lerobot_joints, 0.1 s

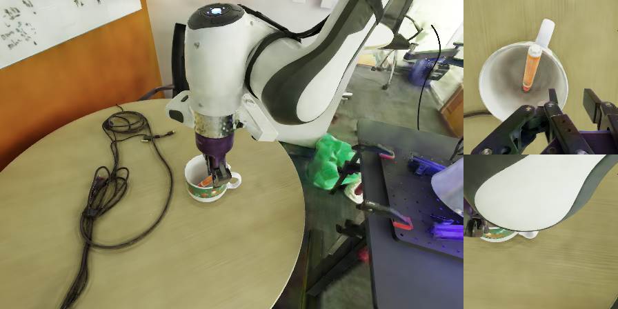R joints -22 38 33 -121 -44 148 4, 553 124 125, 3 -4 -100, -63 78 -5, 35. Camera 428 436 547, 19 -67 -71, -95 -31 4
{"j1.pos": -22.0, "j2.pos": 38.1, "j3.pos": 32.8, "j4.pos": -120.6, "j5.pos": -44.5, "j6.pos": 148.1, "j7.pos": 3.8, "grip.pos": 40}

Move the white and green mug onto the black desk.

{"j1.pos": -19.5, "j2.pos": 42.0, "j3.pos": 30.2, "j4.pos": -118.0, "j5.pos": -46.8, "j6.pos": 149.4, "j7.pos": 5.8, "grip.pos": 41}
